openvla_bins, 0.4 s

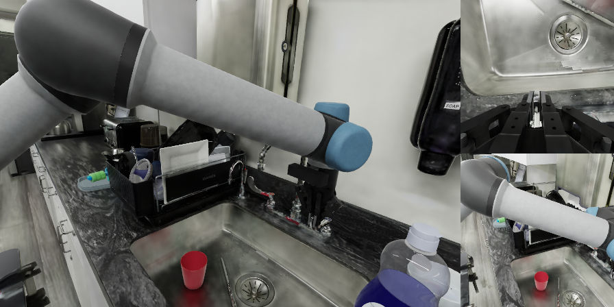R 223 175 603, -3 96 29, -62 -25 75, 7. Camera 434, 4 -96 -29

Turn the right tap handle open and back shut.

140 132 118 130 80 113 0
